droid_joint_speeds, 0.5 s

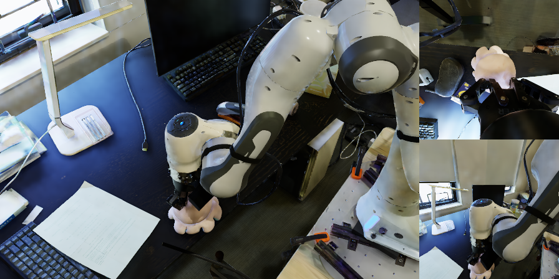R joints 27 23 7 -131 -6 155 43, 436 306 85, 0 0 -100, 4 100 0, 35. Camera 20 723 1135, 39 -47 -79, -78 -62 -1

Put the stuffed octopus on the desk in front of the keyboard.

[-0.05, -0.32, 0.06, -0.02, 0.09, -0.29, -0.08, 1.00]
